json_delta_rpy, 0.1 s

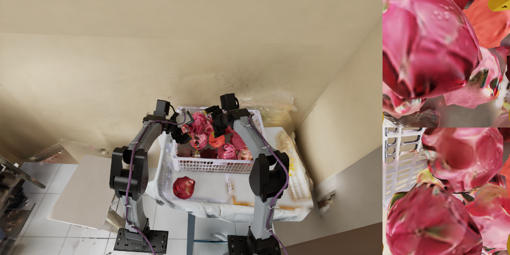R 496 -38 191, 48 43 -77, -67 -39 -63, 92. L 462 78 172, 39 -65 -65, -90 -43 -11, 93. Camera -93 40 885, 62 2 -78, 5 -100 2

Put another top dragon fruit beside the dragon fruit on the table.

{"right": {"position": {"x": 5.5, "y": 1.6, "z": -4.7}, "rotation": {"roll": 0.2, "pitch": -0.4, "yaw": 1.1}, "grip": 1.00}, "left": {"position": {"x": 0.1, "y": -1.8, "z": -5.2}, "rotation": {"roll": 0.0, "pitch": 0.1, "yaw": 1.1}}}
